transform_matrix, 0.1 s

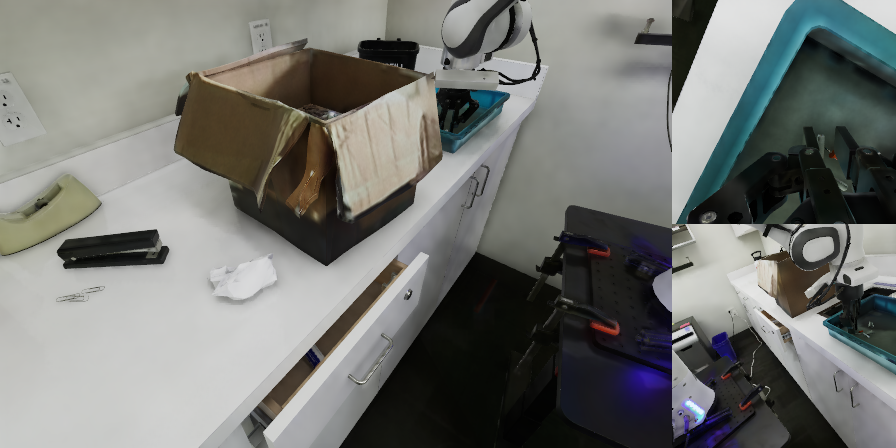R 531 -284 27, -1 0 -100, 96 28 -1, 20. Camera 398 623 439, 35 -68 -64, -89 -45 -1
matrix: -0.281 0.960 -0.007 0.531 0.960 0.281 0.001 -0.284 0.003 -0.006 -1.000 0.027; gripper: 0.020

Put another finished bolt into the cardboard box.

matrix: -0.284 0.959 -0.004 0.531 0.959 0.284 0.003 -0.284 0.004 -0.003 -1.000 0.023
